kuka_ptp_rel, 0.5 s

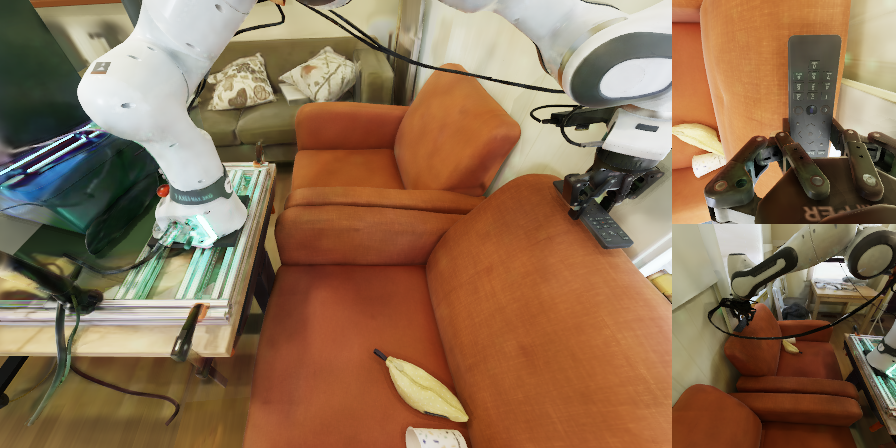R joints 3 49 -14 -70 12 127 78, 786 -94 427, 13 -3 -99, 99 1 13, 46. Camera 314 -474 816, -3 68 -74, 100 1 -3

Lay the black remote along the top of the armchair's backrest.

PTP_REL {A1 -0.41, A2 1.80, A3 0.20, A4 1.55, A5 0.35, A6 0.24, A7 -0.38}
GRIP(5.4)
